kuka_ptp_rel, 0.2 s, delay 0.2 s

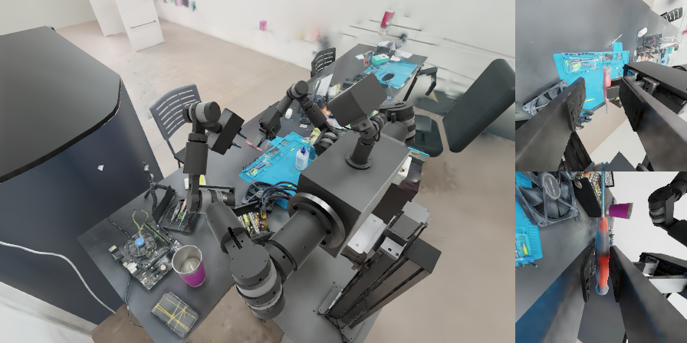R joints 153 -103 83 68 66 -100 35, 434 -58 203, -9 90 -42, -15 40 90, 15. L joints -156 -106 125 -71 -57 96 -62, 463 3 246, 1 -65 -76, 0 -76 65, 37. Camera -127 517 905, 47 -49 -73, -72 -69 0

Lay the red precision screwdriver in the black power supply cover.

R: PTP_REL {A1 -1.24, A2 -0.77, A3 0.02, A4 1.33, A5 -0.90, A6 1.40, A7 2.13}
R: GRIP(0.0)
L: PTP_REL {A1 -0.58, A2 1.37, A3 2.05, A4 0.06, A5 -2.17, A6 -1.61, A7 -0.50}
